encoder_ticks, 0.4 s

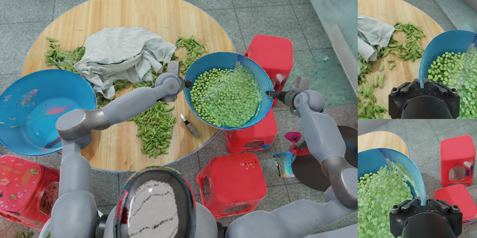R joints 10 27 -50 67 100 -40 -1, 675 -433 118, 60 24 -76, 1 -96 -29, 11. L joints -12 -71 48 -76 -120 27 -55, 690 -49 138, 58 -25 -78, -13 -97 21, 9. Camera -28 -30 1206, 44 1 -90, 6 -100 2
2161,2359,1480,2807,3190,1593,2035,11,1910,1235,2590,1186,681,2351,1424,9

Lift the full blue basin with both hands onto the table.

2187,2408,1434,2749,3186,1606,1998,0,1894,1236,2628,1233,669,2341,1467,0
